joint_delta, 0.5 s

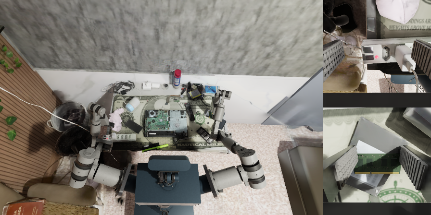R joints -50 99 128 -79 -19 110 71, 553 -391 24, 1 -13 -99, -100 1 -1, 56. L joints 44 92 -100 -108 -21 150 -29, 369 442 111, -1 0 -100, 4 -100 0, 81. Camera -162 29 1341, 51 0 -86, 2 -100 1

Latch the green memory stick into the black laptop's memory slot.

R511484487482509538501499
